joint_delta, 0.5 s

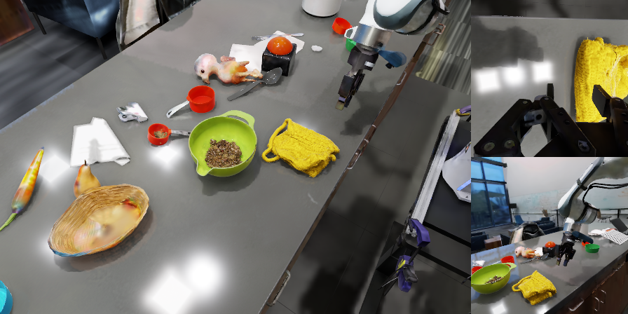R joints 11 -12 -10 -151 37 133 -23, 401 92 103, -3 47 -88, 8 88 47, 52. Camera 292 832 743, 33 -51 -80, -84 -55 0

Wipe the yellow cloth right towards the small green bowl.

R524564491521624524386501
